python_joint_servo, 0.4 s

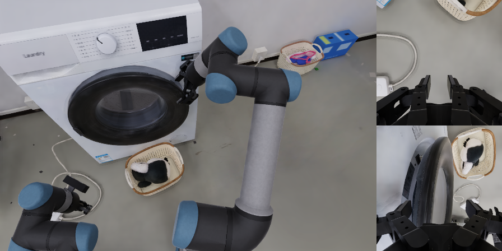R joints -205 -81 45 -58 -57 73, 563 -215 617, 27 48 -83, -96 18 -22, 85. L joints -200 -117 117 -94 -94 22, 337 256 304, 4 -8 -100, -67 -74 3, 28. Camera 78 -111 1196, 49 -14 -86, -28 -96 0
right.servo_j([-3.578, -1.419, 0.793, -1.005, -0.989, 1.275])
right.gripper.move(0.085)
left.servo_j([-3.491, -2.038, 2.047, -1.645, -1.632, 0.385])
left.gripper.move(0.028)

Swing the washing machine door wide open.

right.servo_j([-3.539, -1.445, 0.862, -1.076, -0.994, 1.317])
left.servo_j([-3.394, -2.050, 2.112, -1.812, -1.730, 0.507])
